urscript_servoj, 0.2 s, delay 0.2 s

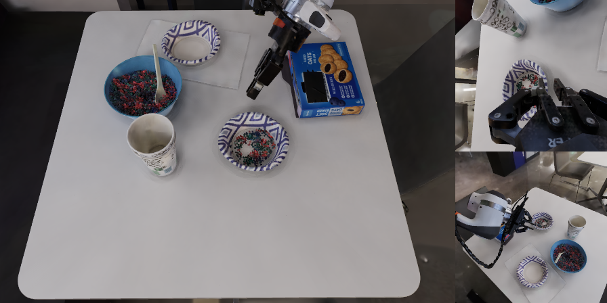R joints 50 64 -62 -118 -69 189 19, 628 -122 77, 46 -56 -69, -78 11 -61, 24. Camera 1069 -230 669, -45 5 -89, 12 99 0
servoj([0.8756, 1.1161, -1.0907, -2.0557, -1.2115, 3.3024, 0.3304])
rq_move(186)

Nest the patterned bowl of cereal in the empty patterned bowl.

servoj([0.9588, 1.3925, -1.1984, -2.0188, -1.0674, 3.4585, 0.4612])
